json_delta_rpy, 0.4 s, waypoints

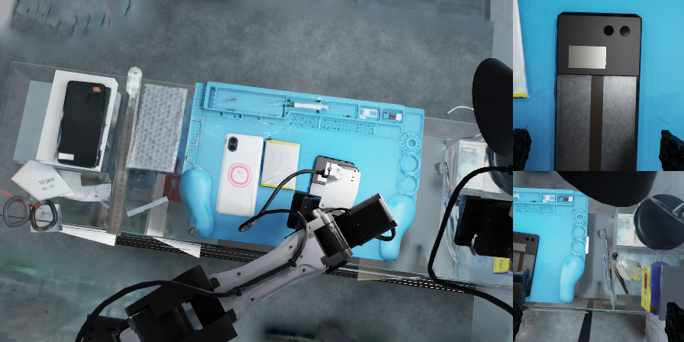R 279 -268 322, 48 2 -88, 4 -100 0, 94. L 286 -65 58, 41 -2 -91, -8 -100 -1, 86. Camera 135 42 1142, 18 3 -98, 14 -99 0

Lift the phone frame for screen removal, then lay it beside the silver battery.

{"right": {"position": {"x": -0.1, "y": 0.1, "z": 0.2}}, "left": {"position": {"x": 1.3, "y": -1.4, "z": -16.9}, "rotation": {"roll": 0.0, "pitch": 0.1, "yaw": 0.0}}}
